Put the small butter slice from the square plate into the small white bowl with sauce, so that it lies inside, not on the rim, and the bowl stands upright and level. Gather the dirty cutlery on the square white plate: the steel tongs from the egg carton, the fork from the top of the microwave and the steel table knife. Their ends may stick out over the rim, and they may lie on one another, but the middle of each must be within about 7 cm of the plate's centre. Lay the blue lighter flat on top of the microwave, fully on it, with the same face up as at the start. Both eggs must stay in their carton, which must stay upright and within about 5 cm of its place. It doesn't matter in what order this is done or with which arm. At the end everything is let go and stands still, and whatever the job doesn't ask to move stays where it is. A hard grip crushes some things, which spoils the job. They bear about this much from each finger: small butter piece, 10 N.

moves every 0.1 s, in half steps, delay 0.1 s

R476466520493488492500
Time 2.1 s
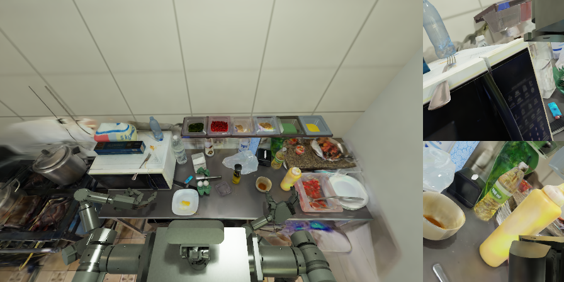C550 R599752356502537593400498503124e587761261 L382746363500536593600501500129e342741291

R450438537485478482500
R441424542484472481500
R440426545484472481500e492500495
R442426544484474481500e479500495
R441426542484474481500
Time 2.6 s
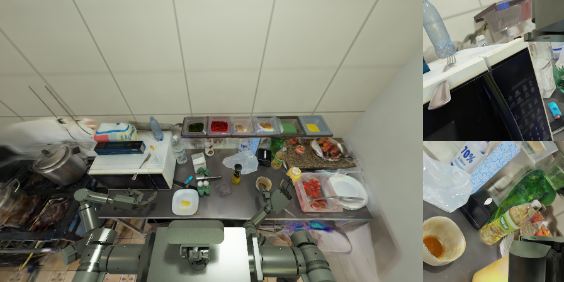C550 R586734367490549587403513481124e588761263 L382746363500536593600501500129e342741291

R439426543484472481500
R440426545484472481500e463500521
R438426545484472481500e445496525
R438426545484472481500
R463460525493484492500
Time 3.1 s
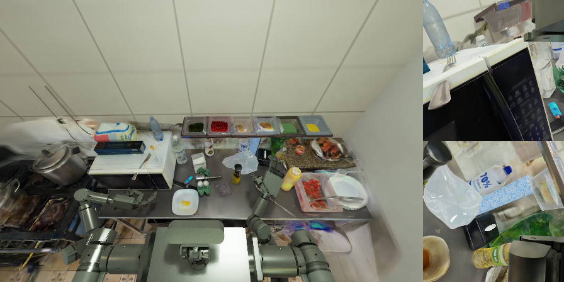C550 R570713379482565574415527455124e580761268 L382746363500536593600501500129e342741291

R487492505
R500506500
R500506500
R499506498
R499508498
R500504500
hold
